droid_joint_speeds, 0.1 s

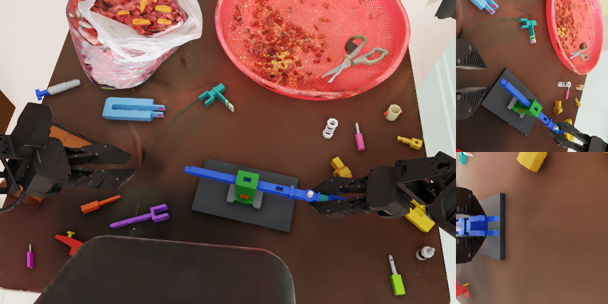R joints -56 -84 81 -117 138 -13 -39, 355 -208 76, 10 70 -71, -99 15 0, 22. L joints -46 100 -60 -140 70 23 -16, 349 171 179, 37 -64 -67, -86 -50 0, 26. Camera 73 -45 819, 45 4 -89, 9 -100 0

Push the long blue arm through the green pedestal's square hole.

[-0.01, 0.05, -0.01, -0.04, -0.02, -0.08, 0.05, 0.91, 0.00, 0.00, 0.00, 0.00, 0.00, 0.00, 0.00, 0.75]
